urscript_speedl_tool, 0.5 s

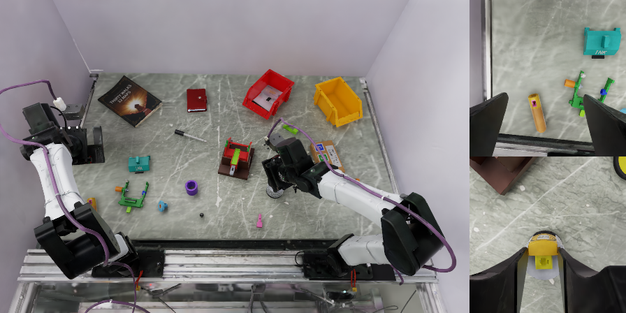R 158 887 456, -33 78 53, 85 0 52, 37. L -405 784 463, -6 82 56, 99 0 11, 90. Camera 953, 3 85 52, 100 -3 0

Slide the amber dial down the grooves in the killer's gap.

speedl(in_tool([-0.002, -0.001, 0.001, 0.00, -0.01, 0.01]), a=5) # right
rq_move(110) # right
speedl(in_tool([0.000, 0.000, 0.000, 0.00, 0.00, 0.00]), a=5) # left
rq_move(3) # left
